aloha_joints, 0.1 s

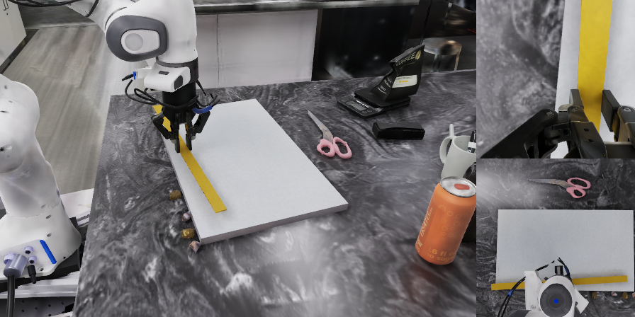R joints -4 -31 6 -159 3 126 85, 345 8 50, -1 -2 -100, 100 6 -1, 24. Camera 192 -803 553, 28 78 -55, 94 -34 0
[-0.071, -0.548, 0.102, -2.767, 0.056, 2.203, 1.481, 0.27]

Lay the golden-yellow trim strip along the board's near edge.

[-0.109, -0.609, 0.070, -2.821, 0.067, 2.213, 1.482, 0.00]
